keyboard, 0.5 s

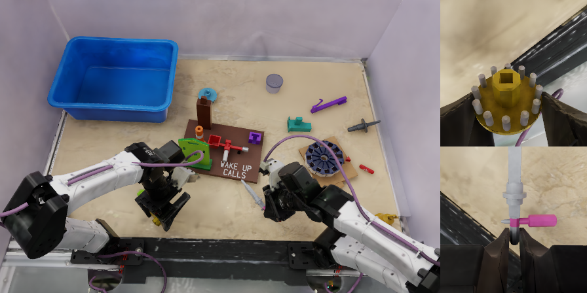R 152 895 268, -49 83 27, 78 28 56, 10. L -157 889 244, 16 96 -23, 75 -27 -60, 70. Camera 963, 1 88 47, 100 -2 0

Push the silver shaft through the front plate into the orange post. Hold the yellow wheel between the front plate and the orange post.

R> a123 r3 s13 k8 e15 j7 x10 L> d5 r86 w52 i4 e5 l11 x14
